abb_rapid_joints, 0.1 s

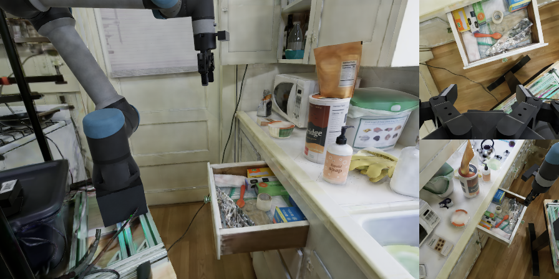R joints -204 -113 116 -95 -90 17, 361 -12 302, 4 -1 -100, -65 -76 -2, 85. Camera 11 -694 384, 42 83 -37, 88 -47 -4
MoveAbsJ [-204.0,-113.2,115.8,-95.0,-89.7,16.8], vmax, fine, tool0;
g_MoveTo 84.9;

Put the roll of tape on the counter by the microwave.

MoveAbsJ [-205.2,-107.4,117.4,-104.0,-89.3,14.3], vmax, fine, tool0;
